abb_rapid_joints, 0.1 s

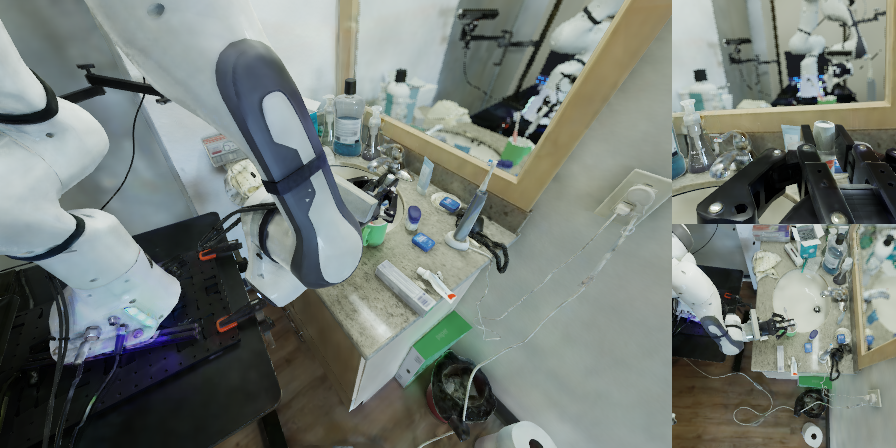R joints -32 15 0 -152 130 93 15, 545 -103 199, 95 31 8, 32 -94 -12, 23. Camera 209 -441 518, 37 61 -70, 86 -50 1
MoveAbsJ [-32.2,15.4,-0.2,-151.6,129.7,93.1,15.2], vmax, fine, tool0;
g_MoveTo 22.8;

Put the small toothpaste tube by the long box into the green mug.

MoveAbsJ [-32.4,17.9,-0.4,-151.0,129.3,91.9,13.4], vmax, fine, tool0;
g_MoveTo 0.0;
